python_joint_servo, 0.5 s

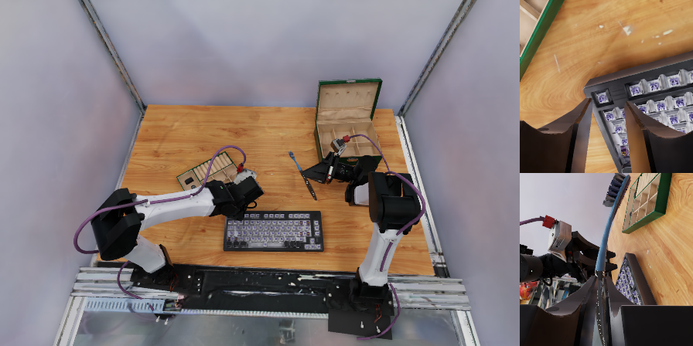R joints 2 118 46 77 -75 78, 356 -117 134, 22 98 2, 29 -4 -96, 8. L joints -53 86 55 -40 -26 -34, 221 111 69, 50 5 -86, -21 -96 -17, 31. Camera -146 -47 954, 50 9 -86, 13 -99 -3
right.servo_j([0.043, 2.052, 0.808, 1.345, -1.308, 1.361])
right.gripper.move(0.008)
left.servo_j([-0.921, 1.509, 0.960, -0.704, -0.449, -0.585])
left.gripper.move(0.031)

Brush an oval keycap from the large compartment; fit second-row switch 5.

right.gripper.move(0.000)
left.servo_j([-0.690, 1.398, 0.862, -0.677, -0.589, -0.820])
